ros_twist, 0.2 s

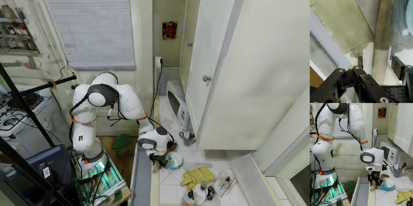R 320 -275 22, -10 -3 -99, 38 -93 -1, 50. Camera -10 -688 1025, 46 62 -63, 80 -60 0

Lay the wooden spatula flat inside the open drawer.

twist: {linear: {x: 0.003, y: -0.001, z: 0.001}, angular: {x: 0.00, y: -0.01, z: 0.01}}
gripper: {position: 0.010}
